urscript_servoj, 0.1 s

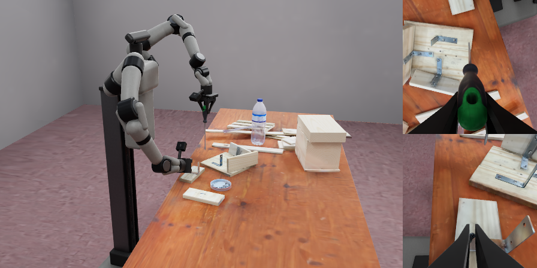R joints -43 49 -99 -82 22 -43 -12, 266 -49 56, 7 92 -38, 99 -3 12, 6. L joints -121 49 -113 -122 35 26 -51, 294 117 283, 0 0 -100, -95 30 0, 24. Camera 923 -1647 847, -33 88 -34, 94 35 0
servoj([-0.7495, 0.8567, -1.7311, -1.4310, 0.3779, -0.7435, -0.2072]) # right
rq_move(239) # right
servoj([-2.1204, 0.8518, -1.9784, -2.1209, 0.6170, 0.4567, -0.8854]) # left
rq_move(186) # left

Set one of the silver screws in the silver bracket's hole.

servoj([-0.7345, 0.8456, -1.7257, -1.4153, 0.3709, -0.7502, -0.2065]) # right
rq_move(255) # right
rq_move(217) # left
